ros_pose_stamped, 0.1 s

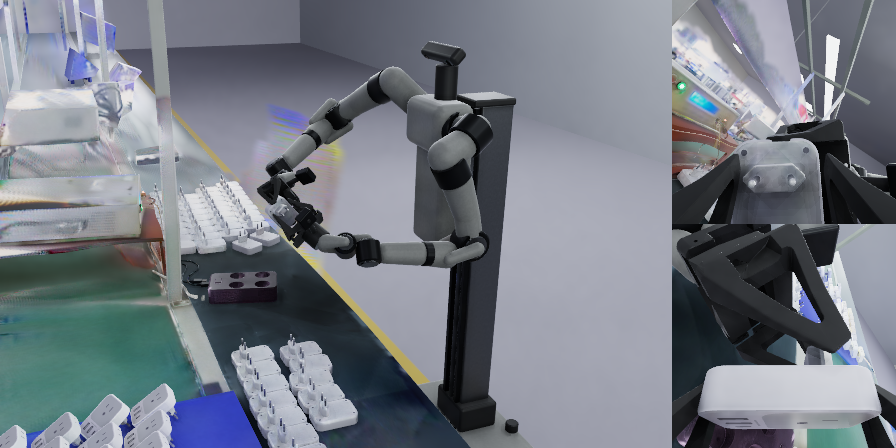R 436 -24 204, 18 95 -26, 62 9 78, 82. L 443 5 220, 55 -69 48, -77 -19 60, 53. Camera 921 1695 819, -32 -88 -34, -94 35 0
right_pose: {position: {x: 0.4357, y: -0.0236, z: 0.2035}, orientation: {x: -0.316, y: -0.727, z: -0.595, w: 0.137}}
right_gripper: {position: 0.0817}
left_pose: {position: {x: 0.4430, y: 0.0052, z: 0.2201}, orientation: {x: 0.509, y: -0.036, z: 0.581, w: 0.635}}
left_gripper: {position: 0.0528}

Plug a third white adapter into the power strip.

right_pose: {position: {x: 0.4374, y: -0.0269, z: 0.2044}, orientation: {x: -0.314, y: -0.728, z: -0.595, w: 0.133}}
right_gripper: {position: 0.0410}
left_pose: {position: {x: 0.4389, y: 0.0311, z: 0.2215}, orientation: {x: 0.510, y: -0.035, z: 0.583, w: 0.632}}
left_gripper: {position: 0.0536}
